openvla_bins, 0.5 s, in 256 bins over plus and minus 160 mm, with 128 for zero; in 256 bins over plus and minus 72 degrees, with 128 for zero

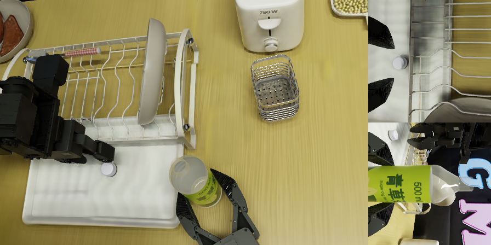R 24 107 654, -45 -78 44, 86 -52 -4, 61. L -180 77 731, 25 34 90, 97 -5 -25, 53. Camera 718, -26 -36 -90

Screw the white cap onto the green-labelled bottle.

129 130 132 128 128 128 58 131 136 141 132 128 127 131
